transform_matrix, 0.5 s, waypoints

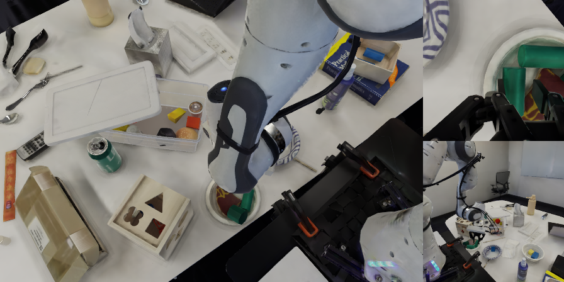R 341 111 41, -24 0 -97, -61 78 14, 37. Camera 171 345 830, 35 -29 -89, -64 -77 0
matrix: -0.761 -0.605 -0.235 0.341 -0.622 0.783 -0.003 0.111 0.186 0.144 -0.972 0.041; gripper: 0.037

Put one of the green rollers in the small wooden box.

matrix: -0.765 -0.608 -0.212 0.343 -0.622 0.783 0.001 0.111 0.165 0.133 -0.977 0.025
